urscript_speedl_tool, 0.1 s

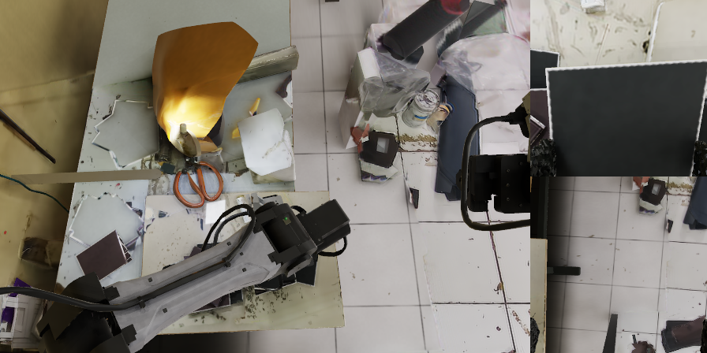R 309 494 211, -5 89 45, 100 2 5, 94. L 8 733 162, -9 98 19, 97 5 23, 77. Camera 799, 0 92 40, 100 0 0

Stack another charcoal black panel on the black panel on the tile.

speedl(in_tool([0.000, 0.000, 0.000, 0.00, 0.00, 0.00]), a=5) # right
rq_move(0) # right
speedl(in_tool([-0.015, 0.057, 0.048, 0.03, -0.02, -0.17]), a=5) # left
rq_move(75) # left
